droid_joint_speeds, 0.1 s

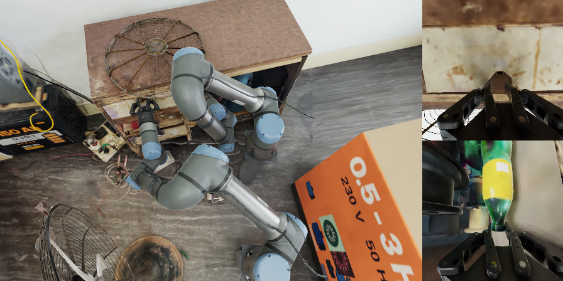R joints -84 -143 -151 77 37 -150, 401 -583 409, 56 -75 -36, 80 60 0, 33. L joints -119 -152 -75 40 50 -176, 596 -413 514, 34 -93 -9, 94 34 0, 35. Camera 213 202 1499, 3 -39 -92, -100 -9 0

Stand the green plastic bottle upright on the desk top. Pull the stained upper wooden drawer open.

[0.40, 0.32, -0.35, -0.53, -0.44, 0.68, 1.00, 0.00, 0.00, 0.00, 0.00, 0.00, 0.00, 0.37]
